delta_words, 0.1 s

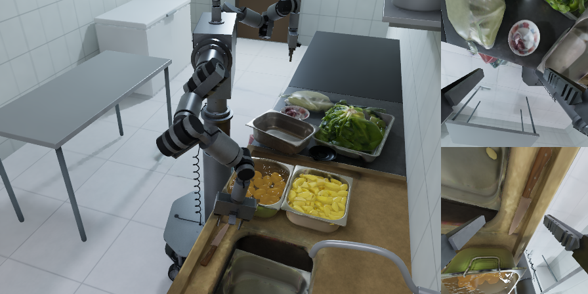R 31 1096 1069, -19 98 11, -98 -19 6, 78. L 401 831 2135, 0 100 0, -9 0 -100, 78. Base. Camera 1222, 0 56 83, 100 0 0

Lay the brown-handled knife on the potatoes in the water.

R left 45 down 5 near 32 tipnear 3 cw 12 tipleft 1 close 1 L right 0 B500500500
